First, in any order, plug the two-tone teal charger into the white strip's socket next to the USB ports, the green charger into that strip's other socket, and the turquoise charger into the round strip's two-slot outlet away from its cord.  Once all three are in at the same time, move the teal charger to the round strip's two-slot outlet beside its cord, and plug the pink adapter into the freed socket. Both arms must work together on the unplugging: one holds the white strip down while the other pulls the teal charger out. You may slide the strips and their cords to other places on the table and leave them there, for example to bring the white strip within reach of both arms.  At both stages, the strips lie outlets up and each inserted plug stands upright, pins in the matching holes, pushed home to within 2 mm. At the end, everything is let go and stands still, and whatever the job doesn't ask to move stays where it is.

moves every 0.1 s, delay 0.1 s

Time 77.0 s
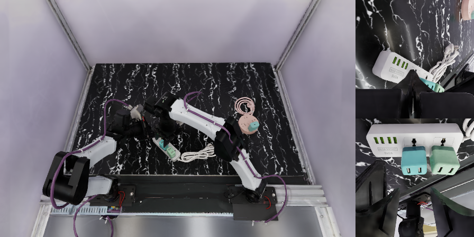C560 R479717340497600497571500430048 L473724354571554546567427483000

R506499506502504497500
R505497505502504499500
R504497504501503499500
R504497504501503499500
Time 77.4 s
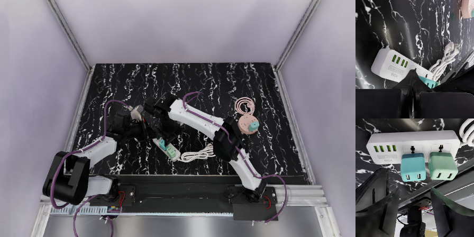C560 R481719341500600498570498428048 L473724353571554545566427483000

R503496503
R502497503
R501497502
hold
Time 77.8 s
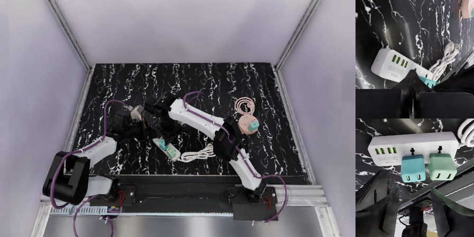C560 R481718342502600499568498427048 L473724353571554545566427483000

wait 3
R498504501501498500500 L499507501
R497509503501496500500 L498513501500498500500
R497514503501496500500 L498519501500497500500
R496518503501496500500 L497521501500496500500
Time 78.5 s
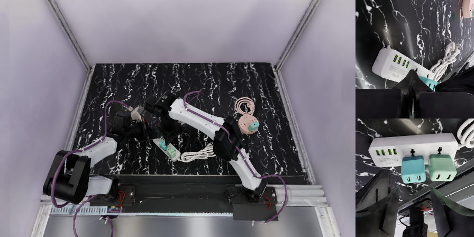C560 R482718342502600499568498427048 L473726353571554545566427484000

R497521502501497500500 L497517503501496501500
R498523501500497499500 L497514505502497502500
R499523500500497499500 L496512506501497503500
R498521501 L496512505501497503500
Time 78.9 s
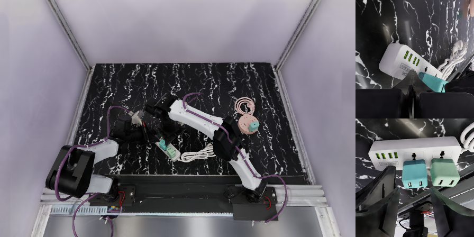C560 R481721343502600500569499427048 L472732351570556544566426487000

R500523499 L496510504501497503500
R500523499 L495510502500497503500
R499518499 L495510501499498503500
R498512500 L495510500499498504500
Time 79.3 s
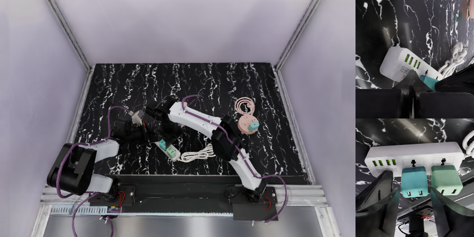C560 R482725343503600500569498427048 L473732352571554546566426486000

R499508499 L495510500499498504500
R500508499 L495510500498498504500
R500508498 L495509499498498503500
R500506499 L495509499498498503500
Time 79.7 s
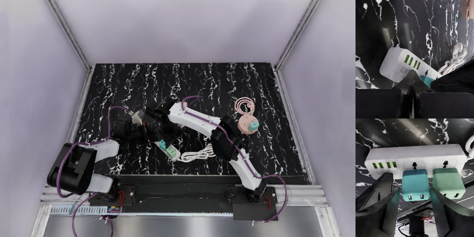C560 R481727343502600500569498428048 L473732353571554546566426485000

R500503499 L495509499498498503500
L495509498498498503500
L495509498498498503500
L495509498498498503500
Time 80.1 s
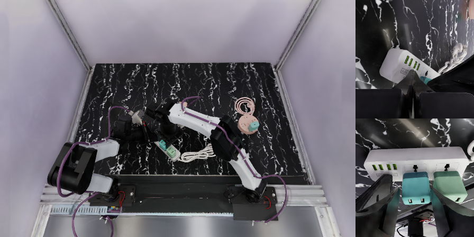C560 R481728343502600500570499429048 L473732353571553546566426485000

L495509498497498503500
L495509498497498503500
L495509497497498504500
L495509497497498504500
R501499499500500500477 L495512495496498504500
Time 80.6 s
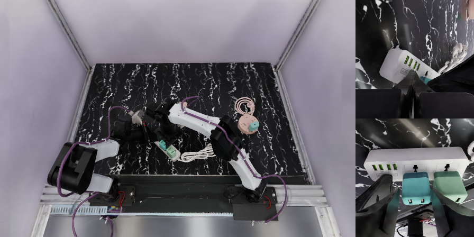C560 R481728343502600500570499429048 L473732353571553546566426485000

R501499499500500500477 L495514493495499504500
R500499499500500500484 L490527486490497507500
R500499500500500500484 L485539479485496511500
R500495500500500500484 L481549474481495514500
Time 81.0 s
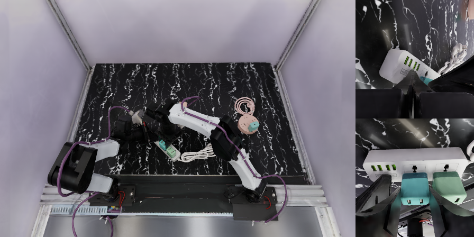C560 R481728343502600500571499429042 L473732353571553546565426485000

R500491500 L477557469478494516500
R500486500 L477554469479495516500
R500482500 L477554469480495517500
R499477499 L476552469480495517500
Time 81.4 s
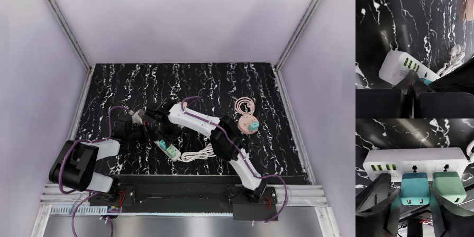C560 R482728343503600501571499429042 L474732354572552547564425485000

R498473498 L475552468480495518500
R498467498 L474552468480495518500
R498462498 L474552468480495518500
R498470497 L479540474485496515500
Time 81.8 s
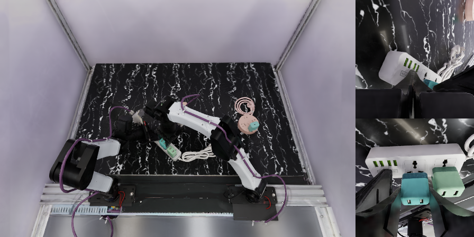C560 R482724344504600501571498429042 L474732354572551547564424485000

R500482495 L484528481489497511500
R501490495 L489513489495498507500
R499491497 L495503495499500504500
R497491499 L494504494498500504500
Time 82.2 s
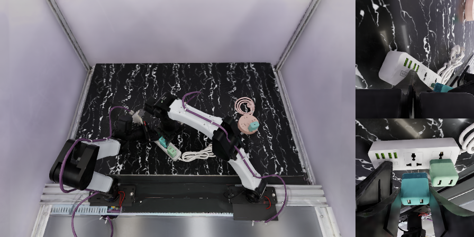C560 R482720343504600501570497429042 L474732354572551547564424485000

R496491499 L494505493498500504500
R496491499499500503490 L495506493498500504500
R496492499 L496506493498500503500
R497496499 L496506493498500503500
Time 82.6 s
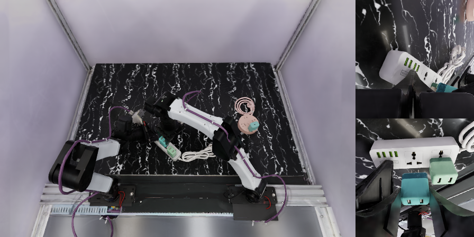C560 R482719344504600501571498429042 L473732354571552547564425485000

R498498498 L496506493498500503500
R499498499 L496506494498500503500
R499500500 L497506494497501503500
L498506495497501502500
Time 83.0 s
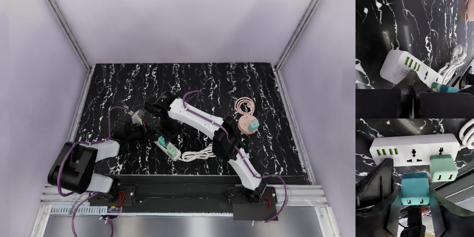C560 R481718343503600500571498429042 L473732354570553548565426485000

L498505496
L499505497
L499505497
L499505497
L499505497
L499505497
L499505497
L499505497
L499505497
L499505497
R501495509501498500490 L499505497
R503491517501496500490 L499505497
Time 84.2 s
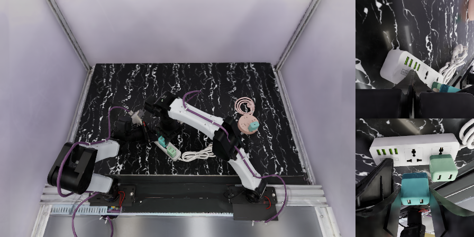C560 R481718343502600500571498429042 L473732353570553548566426484000

R513490537500490500490 L499505497
R526500552498485497490 L499505497
R537516556496482494490 L499495498499500500500
R541525550495481492490 L500485500500500500500
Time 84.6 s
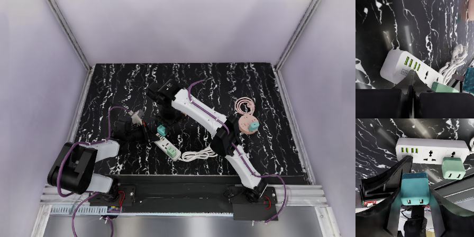C560 R482710356494600506576508435042 L473732353570553548566426484000

R552535535491478489490 L500473500
R557539530489476489490 L502462502
R568540531488473490490 L500452513503499498500
R577539534487472491490 L497442525507497497500
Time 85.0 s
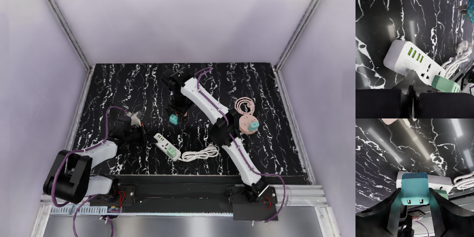C560 R495717372498600503586503449042 L470731350566560545571430491000

R585529534489471493490 L482443544510491500540
R587518531491470496490 L466448558511486503540
R586505526494469498490 L458459561511484505540
R586497522495468499490 L458467559512485505540
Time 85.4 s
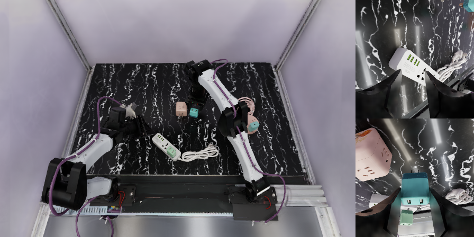C560 R520723386501600499595499468042 L463722358557564551576435497040

R583486518499469499490 L471480544510491503540
R581475515502470500490 L481486533509494501526
R574472509503472500490 L493481528510498498505
R569470504504474500490 L500474527512499496500
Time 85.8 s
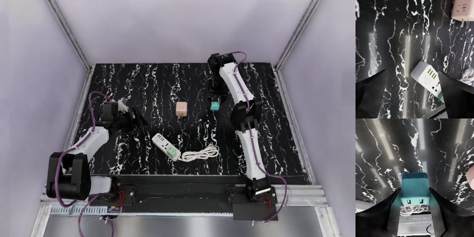C560 R546722395500600500600500492042 L452725365545570555581442508082

R570478496503474499490 L503470527513500495500
R574490489501474498490 L504469527514500494500
R569506479498476498490 L504468528514500494500
R561514479499478499490 L504468528514500494500
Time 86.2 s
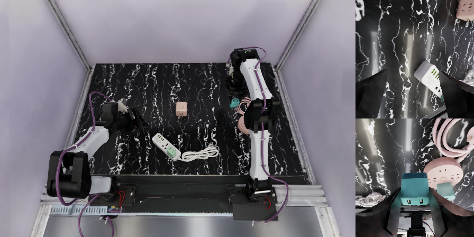C560 R568715392500600500599500514042 L451726365544572554582443508082

R540518482499483500490 L505469526513500494500
R524518486499487500490 L506474522512500494500
R510512496501491500490 L506482514508501495500
R504508500501494500490 L504489509506500496500
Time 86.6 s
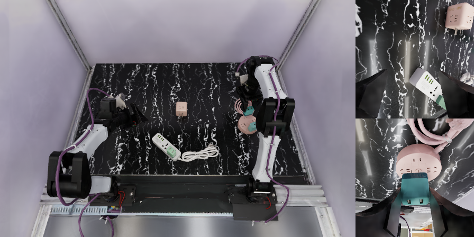C560 R581720384500600495596501527042 L451720370546566560580441504082

R502503503502497499490 L503493506504500498500
R501502502 L501496504
hold
R501501501
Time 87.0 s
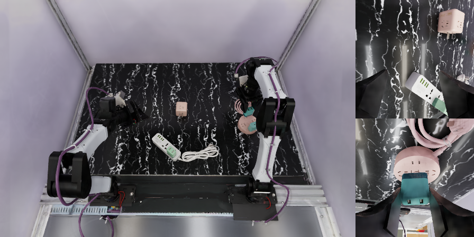C560 R582721385500600495595501530042 L452718372548562562579438501082

R501501500 L500501498
L500502498
L500502498
L500502498
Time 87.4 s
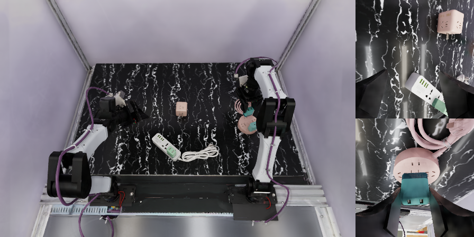C560 R582721385500600496595501531042 L452718372548562563579438501082

L500501498
L500502498
L500502498
L500502498
R501503499 L500502498
R501506500501500500490 L500501498
R500508500 L499502498
R500507502503501500490 L499502498
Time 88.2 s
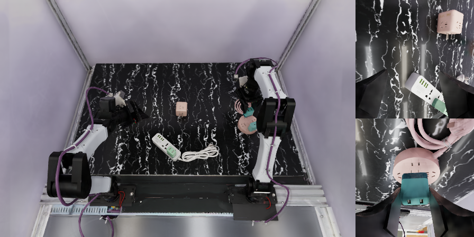C560 R582722384500600496595501531042 L452717372548561563579438501082

R500505504503501500490 L499503499
R501503505503501500490 L500503498
R501502504 L499503499
R500502503 L499503499
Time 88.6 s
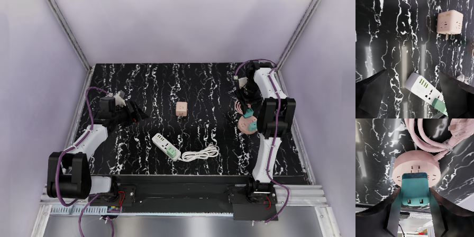C560 R582724384500600497595500531042 L452717372548561563579438501082

L499502499
L500502499
hold
hold
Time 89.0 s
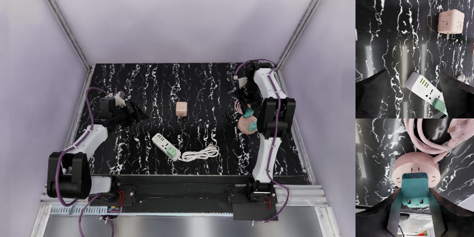C560 R582724385500600498595500531042 L452718371547562563579438501082

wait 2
R500501500
R501503500
R501505500499500501490
R500506500
R500507500498500501490
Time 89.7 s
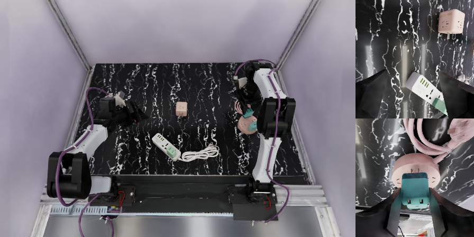C560 R582725385500600498595500531042 L452718371547562563579439501082

R500509500
R499515499499500501490
R499521499
R499524499
R498521502
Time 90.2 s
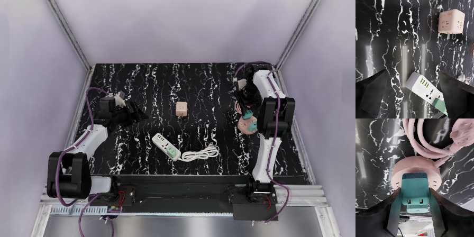C560 R582728384501600498595500531042 L452718371547562563579439501082

R497525501497500502490
R497531501496500502490
R497532501495500503490
R497533501495500503490
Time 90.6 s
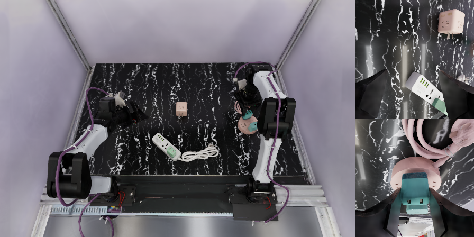C560 R582728384501600499595499531042 L452718371547562563579439501082

R496532501495500503490
R496532501495500503490
R498523500496500502490
R499513500497500501490
R499510500
R500506500498500501490
R500507500
R500507500
R500507500
R500508500
R500508500
R500508500
R500508500
R500507500
R499507500
R499507500
R499507500
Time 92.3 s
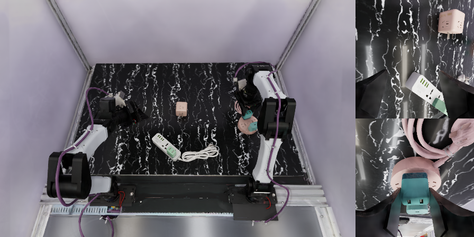C560 R582728384501600500595499531042 L452718371547562563579439501082

R499507500
R499506500
R499506500
R499506500
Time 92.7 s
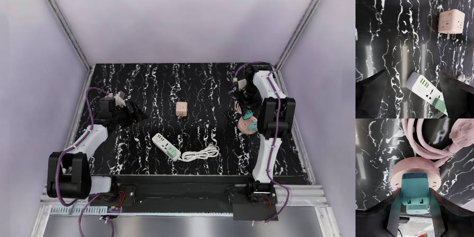C560 R582728384501600499595500531042 L452718371547562563579439501082

R499506500
R499506500
R499506500
R499506500
R499506500
R499506500
R499514500
R498521501498500501490
R497528501497500502490
R496534501496500502490
R496530501497500502490
R496531501497500502490
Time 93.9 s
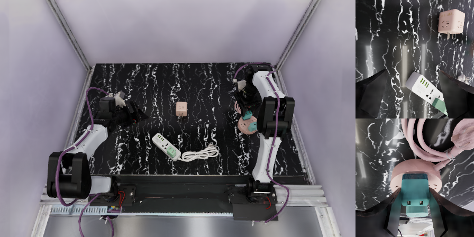C560 R582729384501600498595500531041 L452718371547562563579439501082

R496531501497500502490
R496531501497500502490
R498520501498500501490
R499509500500500501490
R499505500
R500501500501500500490
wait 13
R500501500
R500500500500500500490
R500500500500500500517
R500500500500500500517
R500500500500500500515
R500496501
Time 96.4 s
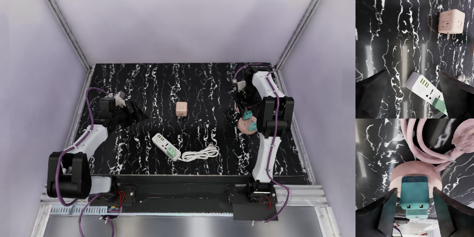C560 R582731384501600497595501530056 L452718371547562563579439501082

R500492501
R500493501
R499493501
R500493501
R500493501
R500483501
R500473501
R500461501
R499453499
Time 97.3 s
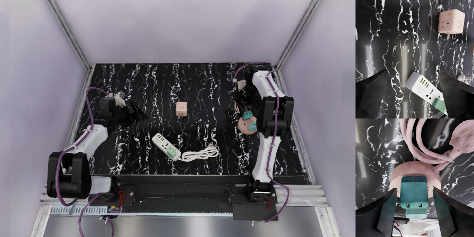C560 R582729386501600498595500530057 L452718371547562563579439501082

R490455501502501498500
R481459503502502497500
R458471514507505496526
R437481524512507494526
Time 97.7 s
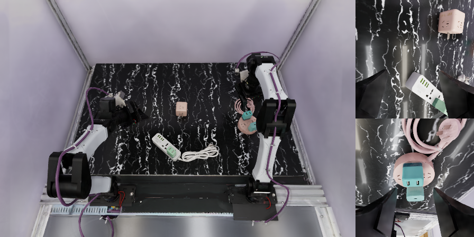C560 R580715390501600505596498529060 L452718371547562563579439501082

R420496528514510494518
R414507529515513495500
R415515529516516498500
R417518529517517500500
